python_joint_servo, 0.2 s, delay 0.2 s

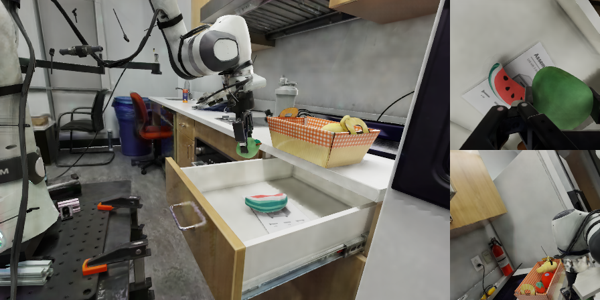R joints 17 10 -6 -140 -8 161 60, 532 104 216, 21 -2 -98, 63 76 12, 59. Camera 220 -471 388, 37 89 -27, 93 -37 5
arm.servo_j([0.295, 0.172, -0.097, -2.436, -0.144, 2.813, 1.041])
arm.gripper.move(0.059)

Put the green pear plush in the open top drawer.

arm.servo_j([0.294, 0.525, -0.104, -2.256, -0.144, 2.988, 1.052])
arm.gripper.move(0.018)
